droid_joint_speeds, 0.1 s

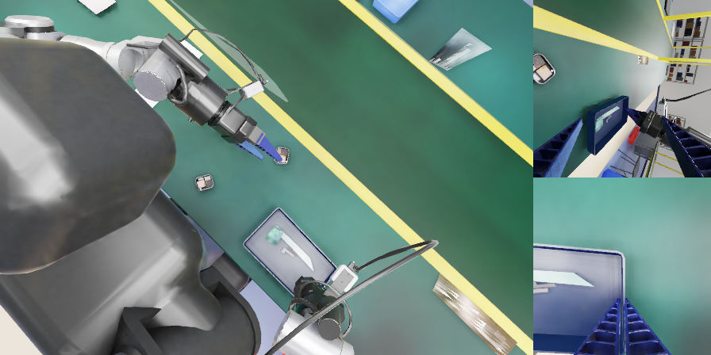R joints 44 -48 -9 -139 -40 62 -77, 150 -365 44, 34 3 -94, 6 -100 -1, 7. L joints -21 43 -41 -122 70 41 35, 273 -69 162, 19 -87 -45, 9 -45 89, 101. Camera 140 -190 944, 12 12 -99, 70 -71 0

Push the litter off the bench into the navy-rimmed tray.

[-0.09, 0.04, 0.10, 0.11, 0.07, -0.04, -0.02, 1.00, 0.00, 0.00, 0.00, 0.00, 0.00, 0.00, 0.00, 0.01]
